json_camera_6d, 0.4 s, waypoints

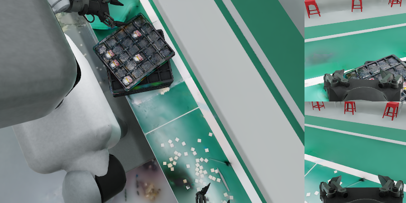R 245 335 866, 53 -47 70, 75 65 -14, 89. L -117 -365 991, 78 -5 62, 19 97 -17, 89. Camera 1144, 0 -18 -98
{"right": {"position": [0.245, 0.335, 0.866], "rotation": [0.391, -0.599, -0.699, 0.749, 0.648, -0.136], "gripper": 0.089}, "left": {"position": [-0.117, -0.365, 0.991], "rotation": [0.593, -0.253, -0.764, 0.194, 0.966, -0.170], "gripper": 0.089}}

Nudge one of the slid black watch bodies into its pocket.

{"right": {"position": [0.245, 0.335, 0.866], "rotation": [0.391, -0.599, -0.699, 0.749, 0.648, -0.136], "gripper": 0.089}, "left": {"position": [-0.108, -0.333, 1.004], "rotation": [0.647, -0.098, -0.757, -0.051, 0.984, -0.172], "gripper": 0.076}}
